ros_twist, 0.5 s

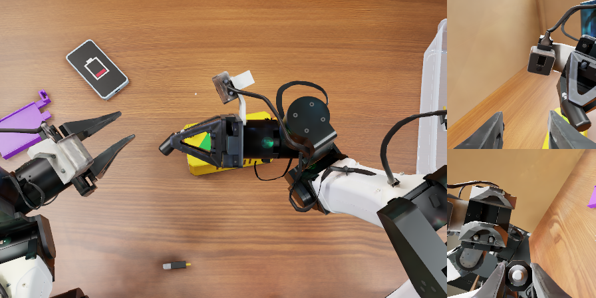R 257 87 221, -1 100 3, 47 4 -88, 17. L 263 164 260, 58 -81 0, -79 -57 -24, 30. Camera 19 35 906, 31 -2 -95, -1 -100 1

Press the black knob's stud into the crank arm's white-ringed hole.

right_twist: {linear: {x: 0.028, y: 0.029, z: 0.036}, angular: {x: 0.16, y: 0.24, z: -0.10}}
right_gripper: {position: 0.000}
left_twist: {linear: {x: 0.002, y: 0.001, z: -0.003}, angular: {x: 0.00, y: 0.01, z: 0.00}}
left_gripper: {position: 0.030}
